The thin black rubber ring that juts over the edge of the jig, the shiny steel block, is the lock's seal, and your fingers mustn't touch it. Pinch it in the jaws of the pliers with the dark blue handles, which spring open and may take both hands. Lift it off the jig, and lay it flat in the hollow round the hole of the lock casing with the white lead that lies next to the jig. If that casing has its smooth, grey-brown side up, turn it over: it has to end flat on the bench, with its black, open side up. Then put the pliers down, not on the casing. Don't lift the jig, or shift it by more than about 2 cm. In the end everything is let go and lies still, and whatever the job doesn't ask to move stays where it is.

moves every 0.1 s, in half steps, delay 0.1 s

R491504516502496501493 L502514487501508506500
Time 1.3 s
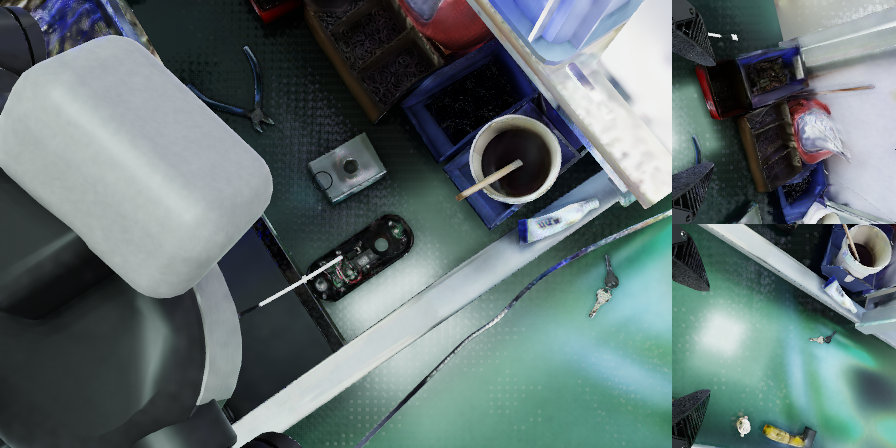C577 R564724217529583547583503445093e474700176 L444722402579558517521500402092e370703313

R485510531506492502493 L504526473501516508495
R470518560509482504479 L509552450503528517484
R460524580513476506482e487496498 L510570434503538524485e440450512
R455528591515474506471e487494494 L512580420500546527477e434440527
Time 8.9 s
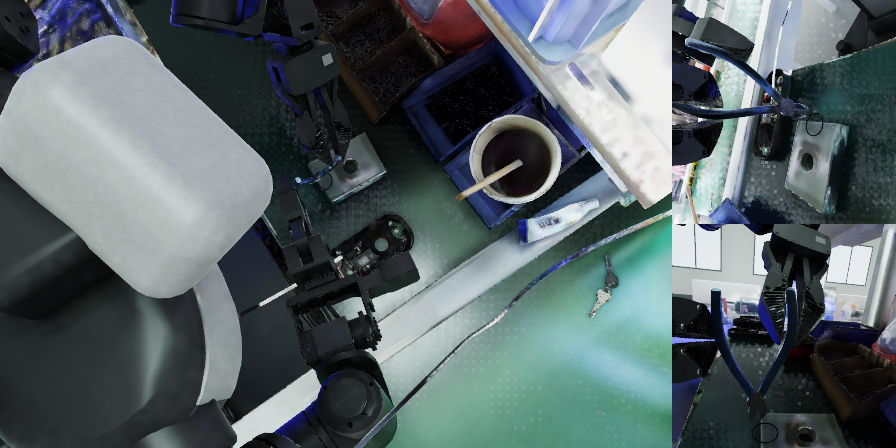C577 R483745325472528592522595478000e456711206 L501743328528566430583520553011e400685379

R493526495 L496528499
R492524497e527496462 L494526501
R493518500e533496457 L496520502
R490518497 L497518505
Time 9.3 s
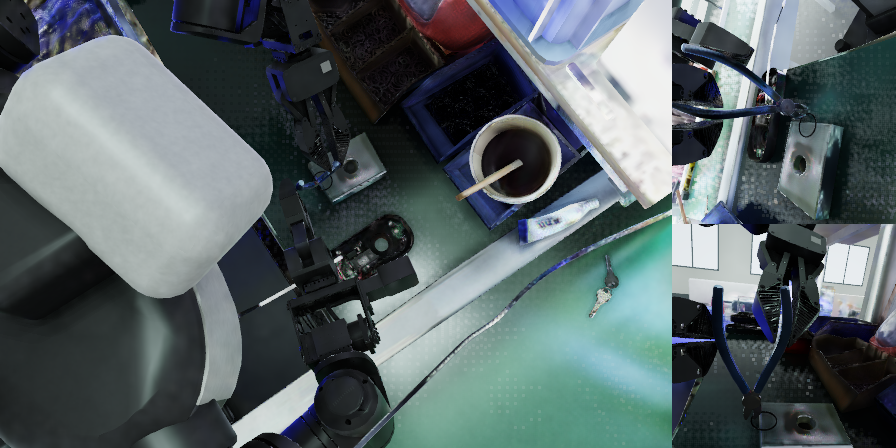C577 R482750324472529592522595477000e459711203 L500747328528566430582521553011e400686378

R499506504498498503500 L501512506
R510496507497498505500 L503508507
R520488509497500508500e546508494 L502502504
R524490512497500508500e555506488 L502502504
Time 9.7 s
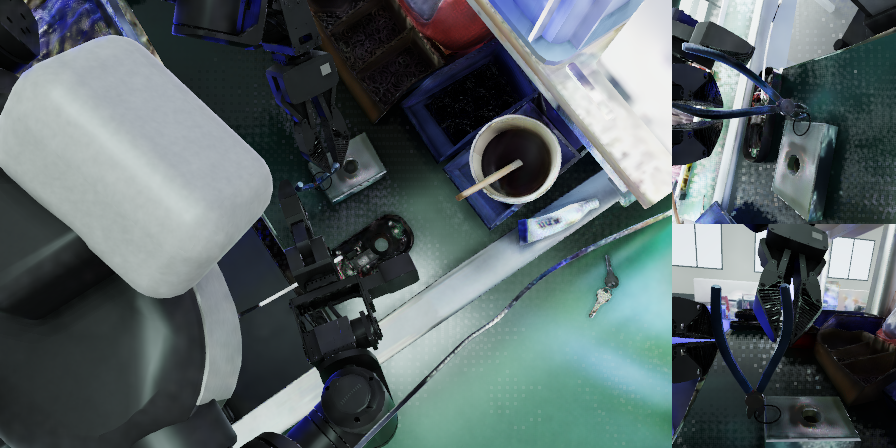C577 R484750326470529591518595475000e464712202 L501749328528565430582521553011e400687378

R517496507495496507500 L499502504
R520494509495498507500 L499502504
R519496508
R515496506e521500491
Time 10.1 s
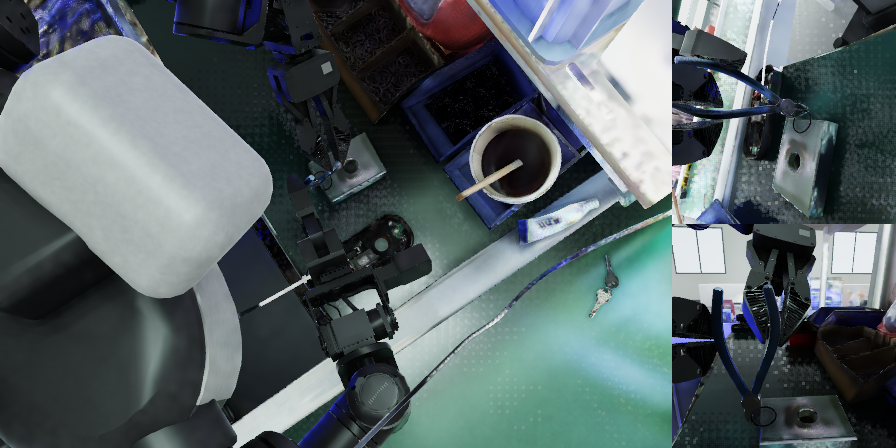C577 R485749327466531589514595473000e471713202 L501749329529566430582520553011e400687378

R510486503e522496479 L497490500
R507474500 L497478498
R509466501 L497470500
R509466501 L500468500
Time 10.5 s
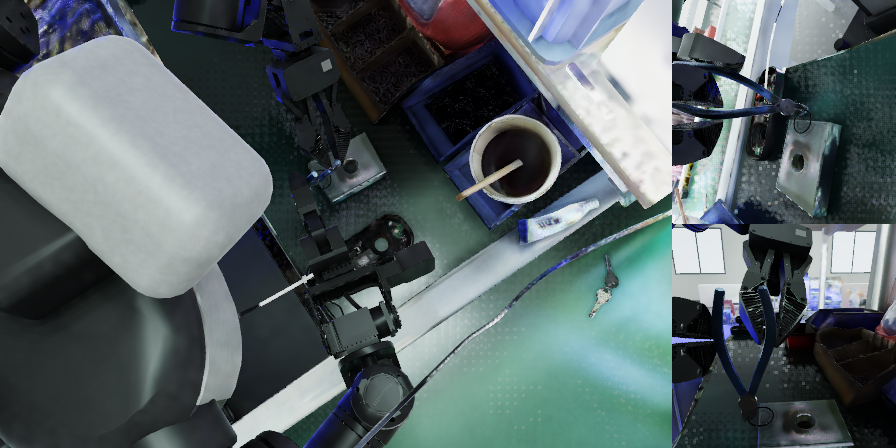C577 R486746327466531589514595472000e474713200 L501745329529566430582520553011e400686379

R509480501e517496483 L500482500
R509492501e517496483 L499494502
R506498502
R508496503
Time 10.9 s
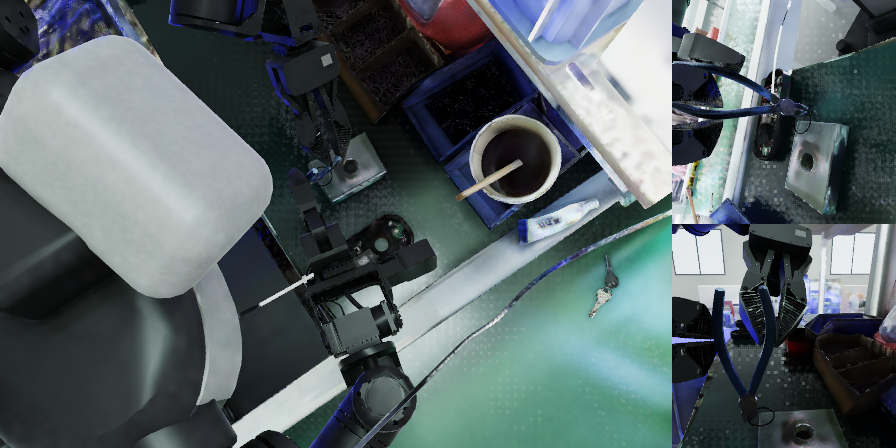C577 R486743327466531589514595472000e475712198 L501743329529566430582520553011e400685379

R509496501
R507496500
R507498500
R506498502
R504500501
R504500501
R504500501
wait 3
R516500487 L511502488
R529500474 L523502475
R549504451 L545502451
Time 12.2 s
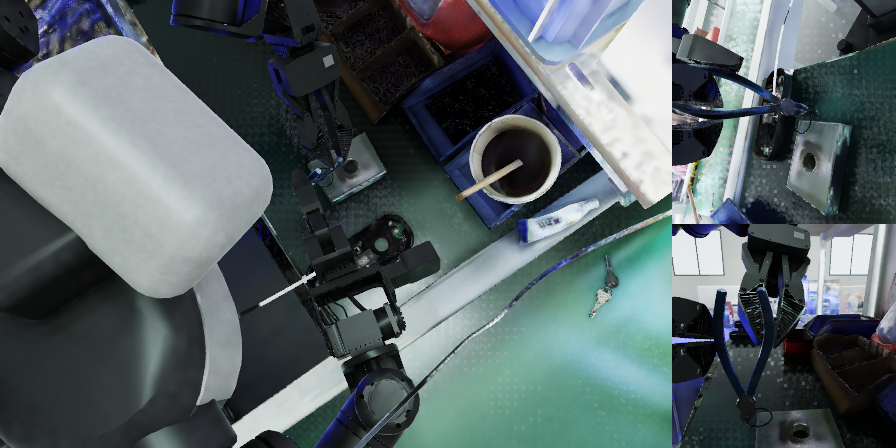C577 R489743325467530589514595473000e477712196 L503743327529566430582520553011e404687378

R563504439 L560504437
R570506432 L568502425
R569506431 L568502425
R569506431 L565502426
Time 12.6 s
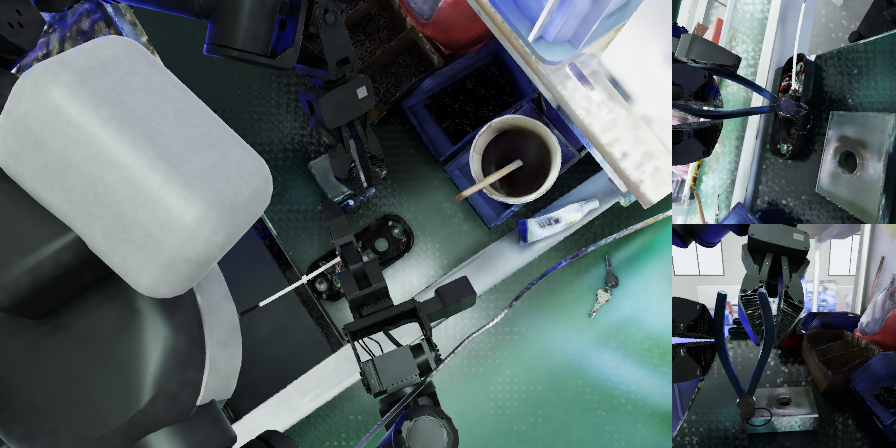C577 R502743311467530589514595473000e484708189 L516743314529566431582520554011e416693374

R567506433 L564502428
R547512455 L544508448
R526520474 L525514469
R508516489 L507512483
